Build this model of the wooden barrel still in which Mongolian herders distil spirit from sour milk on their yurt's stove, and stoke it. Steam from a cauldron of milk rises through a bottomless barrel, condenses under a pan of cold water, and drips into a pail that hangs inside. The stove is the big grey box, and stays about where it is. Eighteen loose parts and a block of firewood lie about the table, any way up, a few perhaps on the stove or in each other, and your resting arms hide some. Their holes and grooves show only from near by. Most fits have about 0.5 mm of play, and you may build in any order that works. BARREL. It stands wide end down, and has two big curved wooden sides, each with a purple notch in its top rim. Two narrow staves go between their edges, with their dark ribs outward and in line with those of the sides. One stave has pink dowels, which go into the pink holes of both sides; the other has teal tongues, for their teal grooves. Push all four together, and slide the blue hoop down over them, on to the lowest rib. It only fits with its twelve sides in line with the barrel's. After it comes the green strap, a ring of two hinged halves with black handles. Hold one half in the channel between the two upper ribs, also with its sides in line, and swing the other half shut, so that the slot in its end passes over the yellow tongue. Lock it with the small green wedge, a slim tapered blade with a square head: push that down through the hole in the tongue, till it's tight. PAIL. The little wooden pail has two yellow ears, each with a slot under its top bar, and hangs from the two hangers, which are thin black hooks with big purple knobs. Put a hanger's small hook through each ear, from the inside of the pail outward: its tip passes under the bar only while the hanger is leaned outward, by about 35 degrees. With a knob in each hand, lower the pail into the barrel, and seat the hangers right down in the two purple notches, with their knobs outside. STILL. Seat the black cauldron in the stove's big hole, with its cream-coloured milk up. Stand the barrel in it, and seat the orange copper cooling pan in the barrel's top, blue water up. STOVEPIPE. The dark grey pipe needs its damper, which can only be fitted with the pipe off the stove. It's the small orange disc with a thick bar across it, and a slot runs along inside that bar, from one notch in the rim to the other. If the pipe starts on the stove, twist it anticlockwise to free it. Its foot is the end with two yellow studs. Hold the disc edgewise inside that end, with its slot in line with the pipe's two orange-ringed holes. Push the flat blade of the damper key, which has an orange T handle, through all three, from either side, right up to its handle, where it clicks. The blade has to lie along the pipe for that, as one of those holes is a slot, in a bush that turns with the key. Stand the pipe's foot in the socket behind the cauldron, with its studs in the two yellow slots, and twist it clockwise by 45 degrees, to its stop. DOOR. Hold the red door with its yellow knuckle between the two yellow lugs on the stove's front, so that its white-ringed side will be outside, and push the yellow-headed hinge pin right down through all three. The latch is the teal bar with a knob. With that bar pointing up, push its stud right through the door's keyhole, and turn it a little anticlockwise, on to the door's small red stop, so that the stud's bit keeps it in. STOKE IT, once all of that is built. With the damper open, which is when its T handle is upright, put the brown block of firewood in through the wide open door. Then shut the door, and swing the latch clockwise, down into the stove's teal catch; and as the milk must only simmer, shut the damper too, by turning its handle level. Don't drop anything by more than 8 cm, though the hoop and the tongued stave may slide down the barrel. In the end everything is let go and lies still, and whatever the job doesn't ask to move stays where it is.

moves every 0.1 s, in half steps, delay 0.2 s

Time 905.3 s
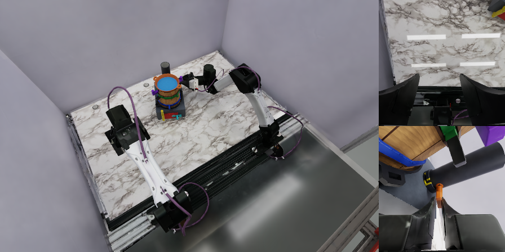C557 R479710462401499487495408540013 L438681342468582547583501556083

R502502494542504504490
R501504496544504505490
R502504497545504506490
R502504497546504505490
R502504497546504505490
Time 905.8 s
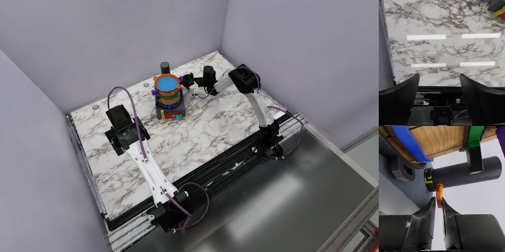C557 R479710461401500487497402519013 L438681342468582547583501556083

R502502497533504502490
R502502497520504503490
R502500497512504501490
R502500497506502502490
R502500497
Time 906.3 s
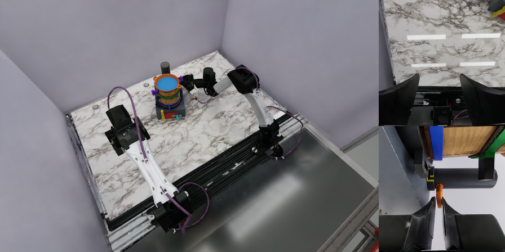C557 R479710461401500488500400496013 L438681342468582547583501556083

hold
hold
hold
hold
R501500498498500499514
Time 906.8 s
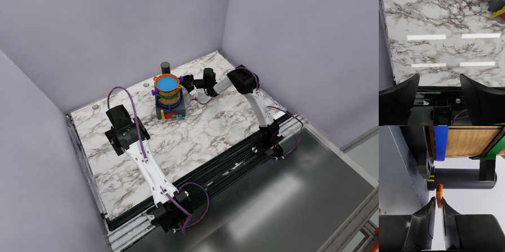C557 R479711461401500489501400494013 L438681342468582547583501556083

R501500498498500499513
R501500498498500499512
hold
hold
hold
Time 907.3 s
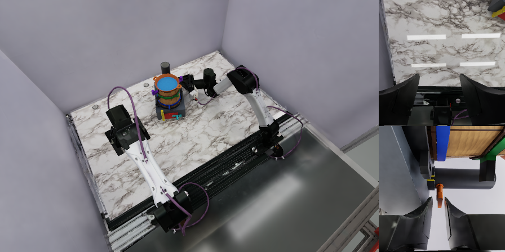C557 R479711461401500489501400493024 L438681342468582547583501556083

hold
R507498500
R513498502
R520496503
R525494503
R528492503
R530492507
R531490508
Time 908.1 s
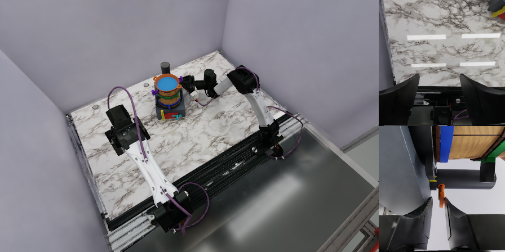C557 R481712460401500489500400494024 L438681342468582547583501556083

R530488507
R528486506
R528484506
R525484503
R519482504
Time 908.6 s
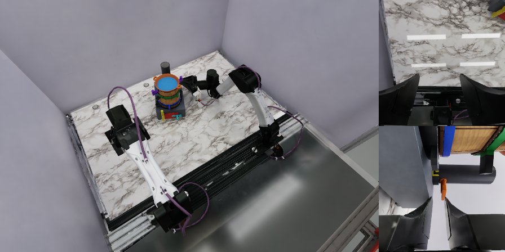C557 R485713461400501490499400494024 L438681342468582547583501556083

R513480502
R509476502505496504500
R509474502505496504500
R509474502505496504500
R509474502505496504500
R508476503
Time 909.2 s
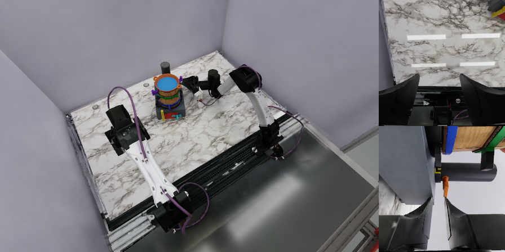C557 R486714461401502490499400495024 L438681342468582547583501556083

R503484502
R500494500
hold
hold
hold
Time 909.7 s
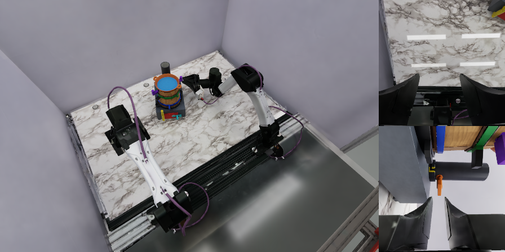C557 R488710461401500489500400493024 L438681342468582547583501556083

hold
R511494498485508496500
R524486498472514491500
R535480496457520488500
R540472503451526486500
R541478508445530484500
R546498509439532482500
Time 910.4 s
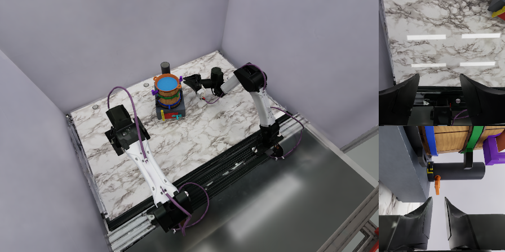C557 R491707459400502491498400502024 L438681342468582547583501556083

R547512510435532480540
R550518510433532480540
R550518510433534480540
R551516508433536480521
R552518504433536480517
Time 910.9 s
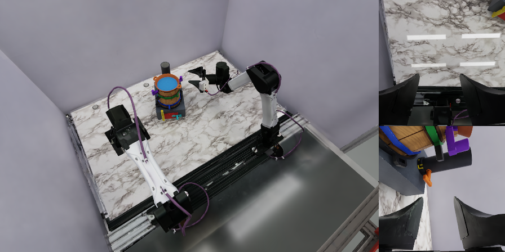C557 R498699458400508504494404528065 L438681342468582547583501556083

R553520502433536480507
R556524502433536480500
R557528500433538480500
R558526498434540481500
R557522497436540482500
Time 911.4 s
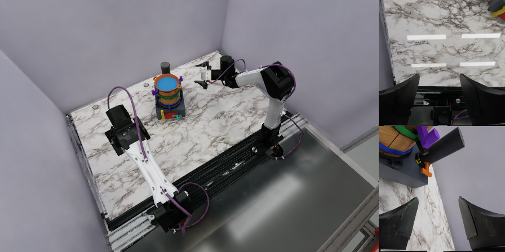C557 R506693458403518517495417555083 L438681342468582547583501556083

R556514499438540484500
R556506502439542485500
R554498505442542487500
R553492502444544488500
R556492499447544488500
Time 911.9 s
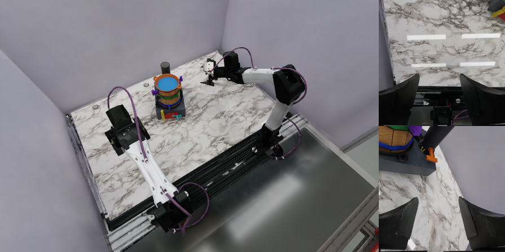C557 R515692457410533529502438579083 L438681342468582547583501556083

R557492497447546488500
R557490497448546489500
R560490497448548489500
R546498499460538490500
R531504498472526491500
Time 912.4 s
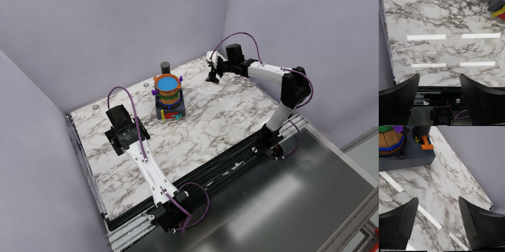C557 R522688456418545537517458589083 L438681342468582547583501556083

R518510499482516494500
R512508501488512496500
R506502505493508500500
R504496508496508499500
R501494508497506500500
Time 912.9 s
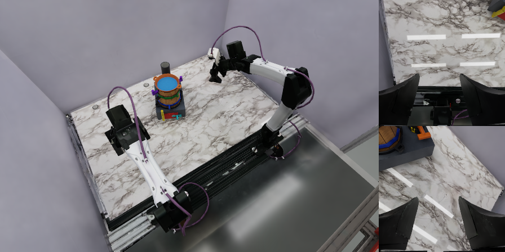C557 R528688455426554539527471592083 L438681342468582547583501556083

R500496507
R499504504
R500510503
R499510502
R499510502
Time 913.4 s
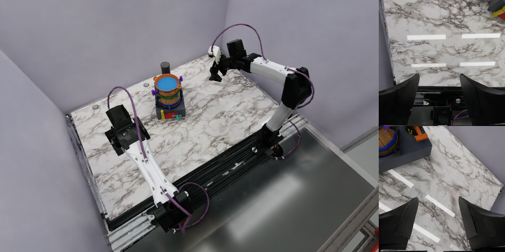C557 R528686456427554541531472591083 L438681342468582547583501556083

R499508502
R500508500
R500506500
hold
hold
hold
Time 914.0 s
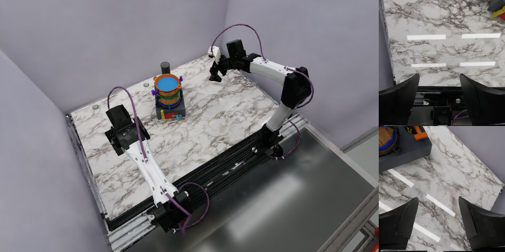C557 R528687456427555541531473591083 L438681342468582547583501556083

hold
hold
hold
hold
hold
